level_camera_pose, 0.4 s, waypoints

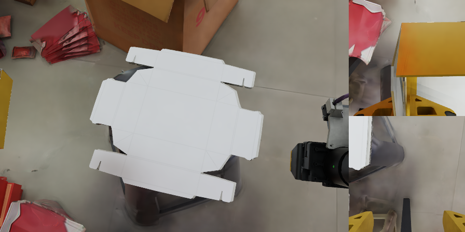R 257 567 118, 3 96 27, 100 0 -9, 56. L -440 664 171, 0 100 1, -5 -1 100, 3. Camera 700, 0 94 34, 100 0 0
R564642280503596527600500491056 L390666293500600501495499600003

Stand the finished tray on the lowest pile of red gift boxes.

R564642279503596527600500490057 L380677285502600500459501591000
